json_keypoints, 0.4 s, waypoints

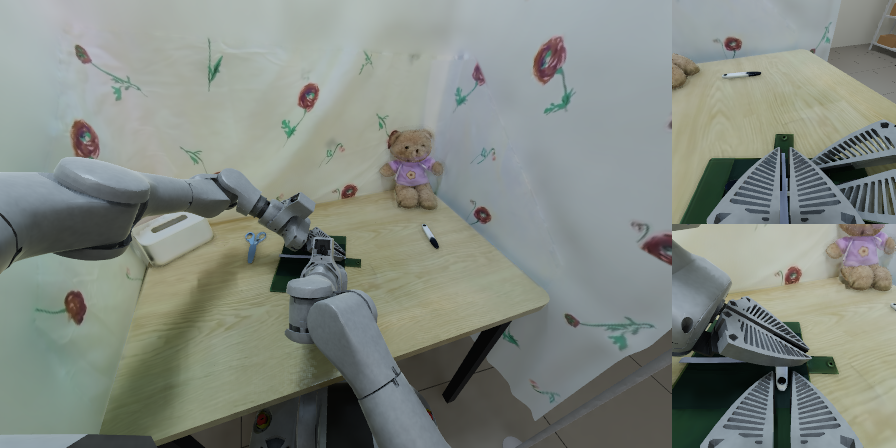R 389 36 20, 78 -8 -62, -9 -100 1, 21. L 425 11 34, -6 -78 -62, -100 9 -1, 8. Base. Camera -112 24 578, 78 -1 -63, -1 -100 -1
{"right": {"points": [295.6, 46.1, 94.4, 391.4, 56.8, 20.1, 387.5, 15.9, 20.6]}, "left": {"points": [432.6, 104.8, 107.9, 410.9, 12.0, 33.7, 439.2, 9.5, 33.9]}, "base": [0.0, 0.0, 0.000]}

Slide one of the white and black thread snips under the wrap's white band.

{"right": {"points": [291.0, 41.7, 98.5, 387.2, 54.0, 24.9, 383.8, 12.9, 25.2]}, "left": {"points": [432.6, 104.6, 106.0, 415.0, 11.2, 31.9, 434.9, 9.5, 32.1]}}
